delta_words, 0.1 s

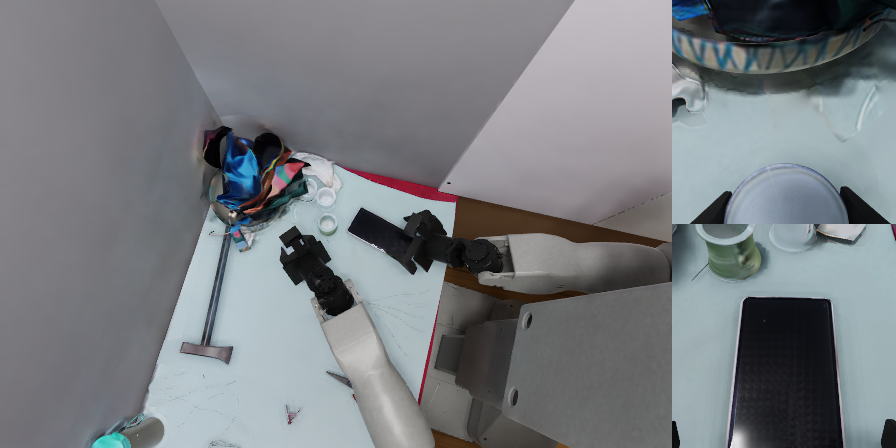R 148 891 216, -67 63 38, 49 0 87, 89. L -106 926 206, -48 60 64, 80 0 60, 48. Camera 966, 0 96 27, 100 0 0

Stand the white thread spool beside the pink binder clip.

R left 2 up 3 away 1 tipaway 0 open 1 L right 4 away 4 cw 1 close 45
